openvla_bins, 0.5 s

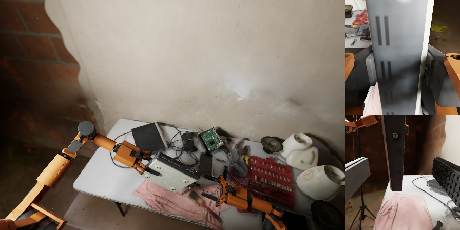R 137 310 734, -95 -30 10, 28 -63 72, 73. L -63 236 716, 85 49 19, -22 65 -73, 34. Base. Camera 943, 0 -75 -66

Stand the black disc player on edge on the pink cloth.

122 136 106 137 105 146 255 138 139 116 118 157 106 0 128 128 128
